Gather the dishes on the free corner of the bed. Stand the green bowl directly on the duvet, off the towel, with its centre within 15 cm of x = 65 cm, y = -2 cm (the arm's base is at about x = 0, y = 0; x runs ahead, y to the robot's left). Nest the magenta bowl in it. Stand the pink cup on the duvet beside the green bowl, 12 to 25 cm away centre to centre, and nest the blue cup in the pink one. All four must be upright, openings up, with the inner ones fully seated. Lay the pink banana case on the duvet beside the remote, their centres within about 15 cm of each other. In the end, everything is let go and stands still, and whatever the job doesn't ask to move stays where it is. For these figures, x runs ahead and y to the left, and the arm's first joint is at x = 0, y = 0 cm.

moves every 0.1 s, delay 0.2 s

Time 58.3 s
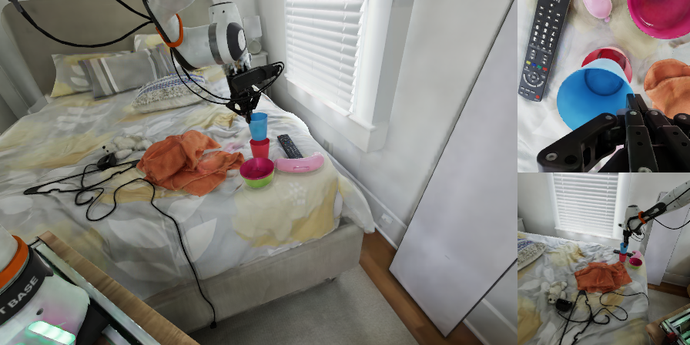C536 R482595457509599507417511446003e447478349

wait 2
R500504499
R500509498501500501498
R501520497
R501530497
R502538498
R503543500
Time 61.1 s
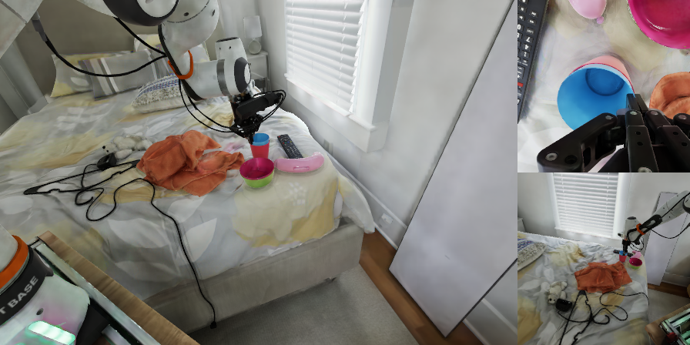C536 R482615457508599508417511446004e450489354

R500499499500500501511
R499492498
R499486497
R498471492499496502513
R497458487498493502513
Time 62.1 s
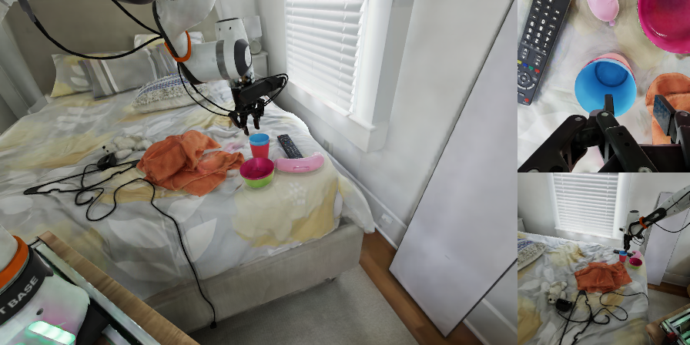C536 R484602455508599508424511436049e451482348

R490480473495487505527
R488488480495492505519
R488493485496495504511
R488495489497497504500
R489495490497497504500
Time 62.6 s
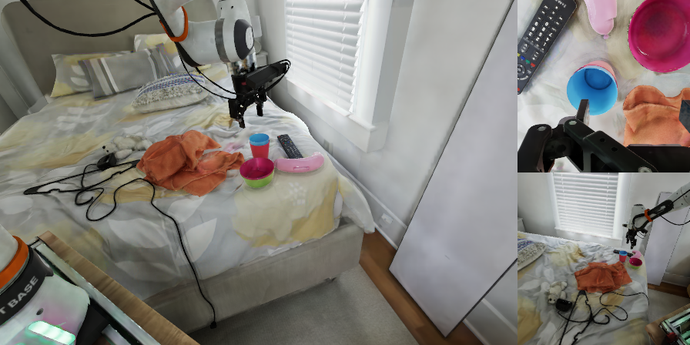C536 R485593448505600505435507424088e451475342

R490495491498498503500
R491494491498498503500
R493494492498498503500
R495495494
R498497496
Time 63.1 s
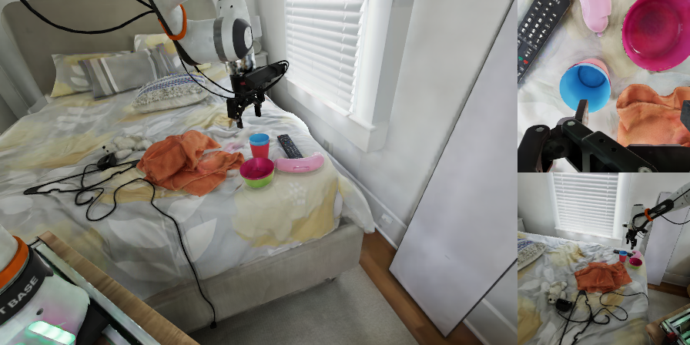C536 R483593447503600503436504423089e451474342

hold
hold
R500502501
R500501502
R501501502
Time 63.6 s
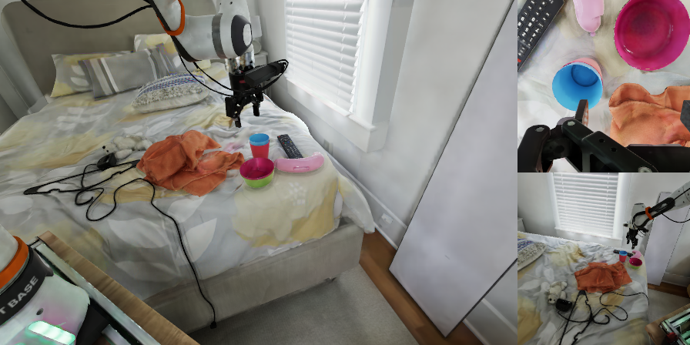C536 R482591445501600502437502422089e451473341

R501501502
R501501502
R501501502
R501501502
R501501502
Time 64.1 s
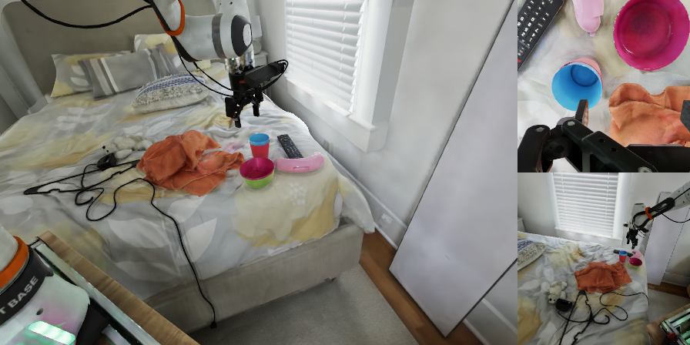C536 R482591445501600502437502422089e451473341

R501501502
R501501502
R501501502
R501501502
R501501502
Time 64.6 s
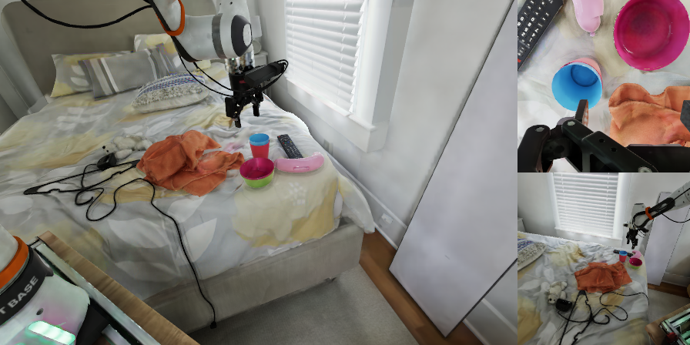C536 R482591445501600502437502422089e451473341

R501501502
R501501502
R501501502
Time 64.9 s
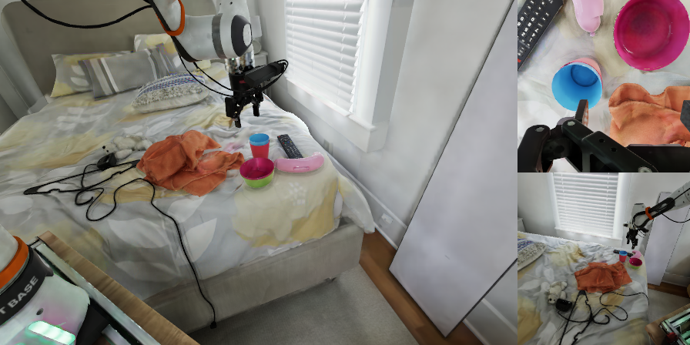C536 R482591445501600502437502422089e451473341

R501501502
R500501502
done
